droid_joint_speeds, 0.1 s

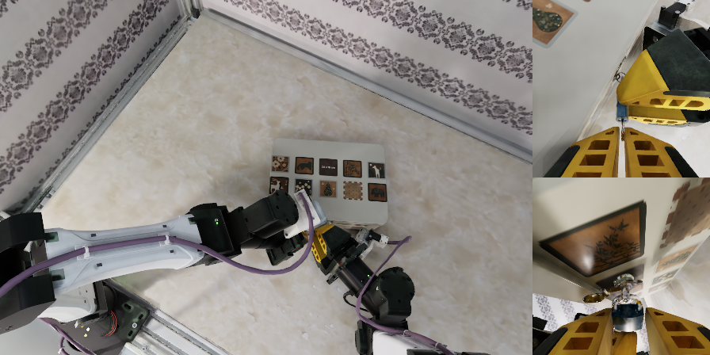R joints 26 120 33 74 -41 101, 330 -19 60, 38 91 -17, -35 -3 -94, 23. L joints -41 97 53 -5 8 -8, 310 9 70, 42 -52 -74, -62 -76 18, 1. Camera 164 12 752, 30 16 -94, 49 -87 1

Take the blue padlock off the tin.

[0.00, -0.01, 0.00, -0.01, 0.00, 0.00, 0.82, -0.19, -0.01, -0.03, 0.03, -0.52, 0.39, 1.00]
